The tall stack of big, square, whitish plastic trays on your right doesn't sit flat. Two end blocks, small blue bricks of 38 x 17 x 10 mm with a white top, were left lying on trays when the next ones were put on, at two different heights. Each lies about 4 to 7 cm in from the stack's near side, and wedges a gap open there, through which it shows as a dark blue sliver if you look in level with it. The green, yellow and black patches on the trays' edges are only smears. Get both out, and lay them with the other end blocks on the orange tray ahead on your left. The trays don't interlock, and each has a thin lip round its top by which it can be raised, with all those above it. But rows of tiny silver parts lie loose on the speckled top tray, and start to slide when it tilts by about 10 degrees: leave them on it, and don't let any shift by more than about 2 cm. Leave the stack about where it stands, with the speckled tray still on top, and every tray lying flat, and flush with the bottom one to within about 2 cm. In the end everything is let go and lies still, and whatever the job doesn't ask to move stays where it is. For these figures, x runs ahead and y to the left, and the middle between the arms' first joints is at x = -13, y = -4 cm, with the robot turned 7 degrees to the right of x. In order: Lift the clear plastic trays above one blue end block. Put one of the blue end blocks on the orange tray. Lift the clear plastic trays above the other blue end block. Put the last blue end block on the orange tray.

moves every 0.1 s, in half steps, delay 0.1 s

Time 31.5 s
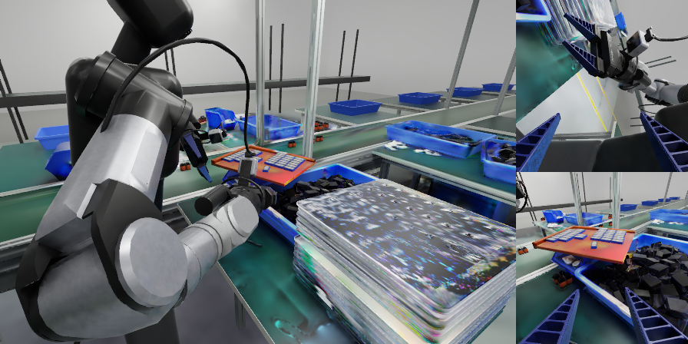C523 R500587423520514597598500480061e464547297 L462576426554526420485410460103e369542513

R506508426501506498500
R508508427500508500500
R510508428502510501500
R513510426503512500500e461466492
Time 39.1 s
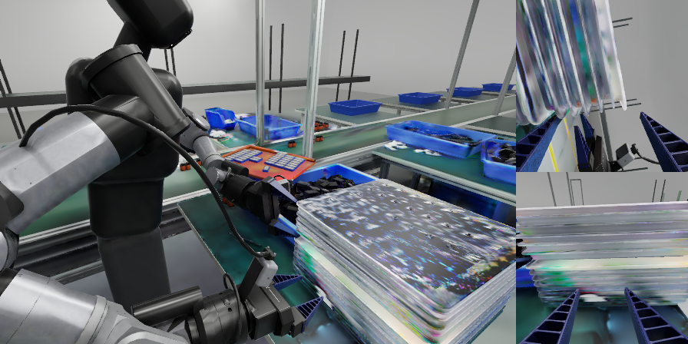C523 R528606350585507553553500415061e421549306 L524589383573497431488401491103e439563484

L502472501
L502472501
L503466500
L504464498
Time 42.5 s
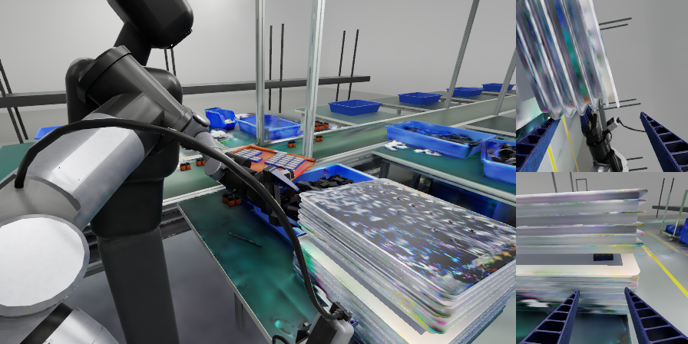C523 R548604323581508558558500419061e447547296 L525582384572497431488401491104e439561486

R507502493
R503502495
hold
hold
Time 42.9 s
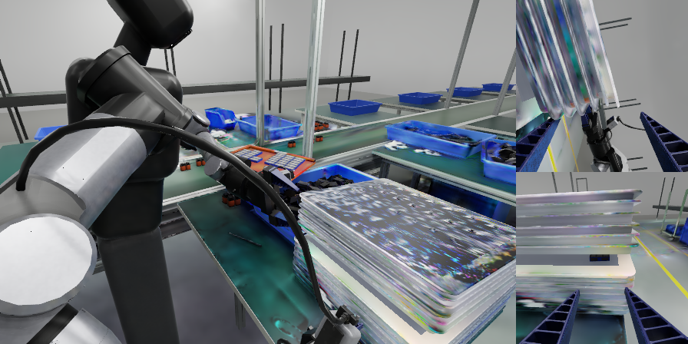C523 R549604322581508558559500419061e448547296 L525582384572497431488401491104e439561486

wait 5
R515498513
R529496525499500502500
R542494537
R548494537499500502500
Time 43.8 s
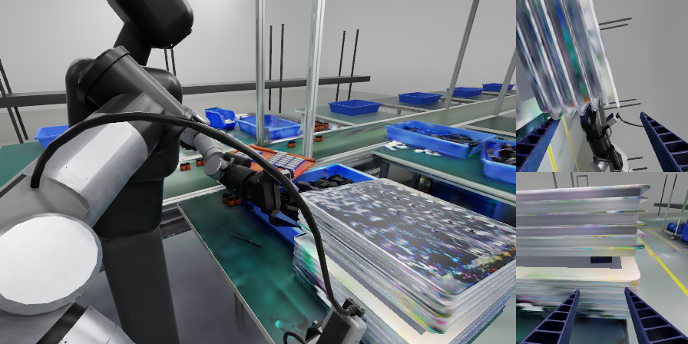C523 R553605325580510559559500419061e450547296 L525582384572497431488401491104e439561486

R551494539
R548498537
R530500524
R524500517
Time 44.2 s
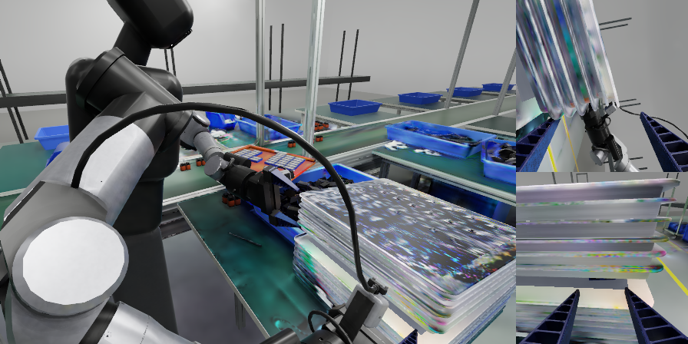C523 R562604332580511559559500419061e455548296 L525582384572497431488401491104e439561486

R524502517
R526498519
R521500515
R513500509
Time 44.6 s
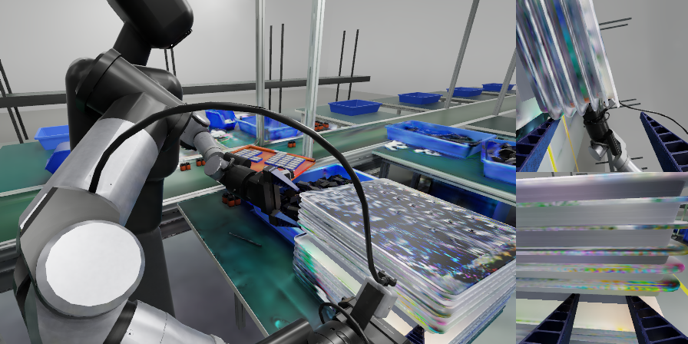C523 R567604336580511559559500419061e458550297 L525582384572497431488401491104e439561486

R511502505
R511502505
R511500505
R511500505
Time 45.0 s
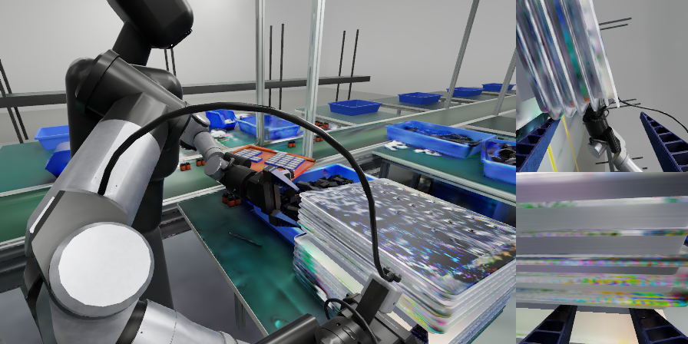C523 R569604338580510559559500419061e460551298 L525582384572497431488401491104e439561486

R511502505
R510502507
R507502505
R504500501500500500464
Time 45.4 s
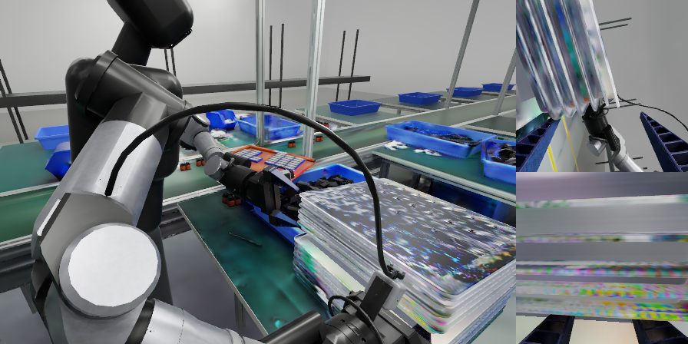C523 R571604339580510559559500419061e461552298 L525582384572497431488401491104e439561486

R501500498500500500464
R500500500500500500477
R500500500500500500489
R500500500500500500489
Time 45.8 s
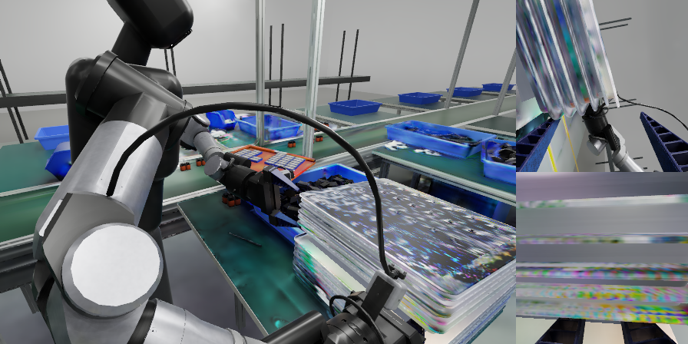C523 R571604339580510559559500419038e461551298 L525582384572497431488401491104e439561486

R500500500500500500489
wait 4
R485496490
R469494478
R459494468
R455496463
R454496462
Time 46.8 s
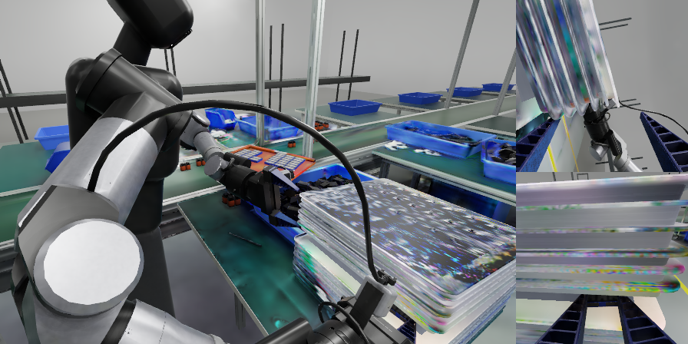C523 R565604335580511559560500420038e457549297 L525582384572497431488401491104e439561486

R455496463
R473496476
R478496479
R477494481
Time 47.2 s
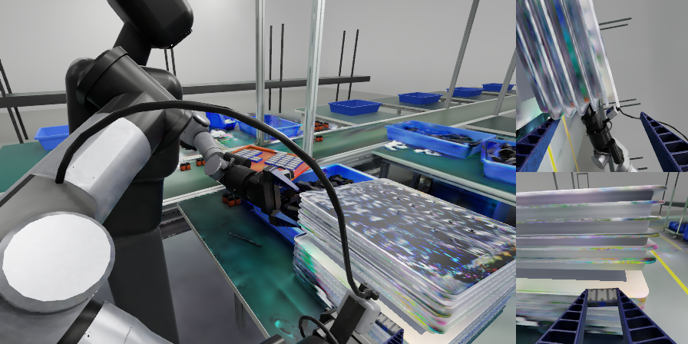C523 R557603329580511559560500420038e452546296 L525582384572497431488401491104e439561486

R476498478501502498490
R481496482
R489498487
R493498490
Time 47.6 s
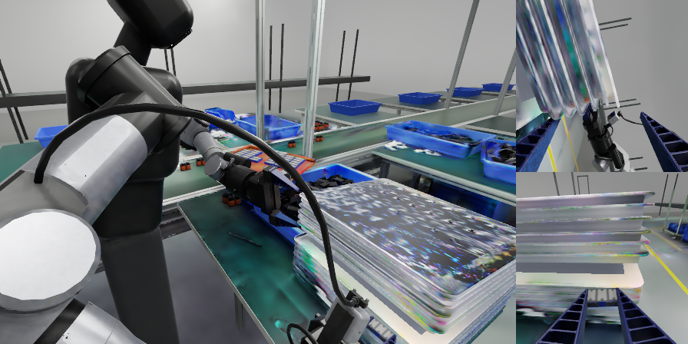C523 R553603326580510559559501420038e449545295 L525582384572497431488401491104e439561486

R493496490
R491498489
R491498489
R491498489
